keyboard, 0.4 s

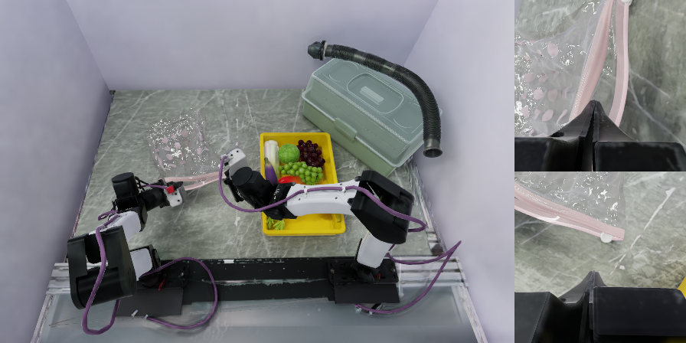R -64 836 457, -54 47 70, 78 -4 62, 0. L -232 874 470, 70 34 63, 36 60 -71, 2. Camera 942, 1 86 51, 100 -1 0

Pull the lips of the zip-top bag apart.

R> a19 f31 s24 i3 e4 j2 L> w1 x2
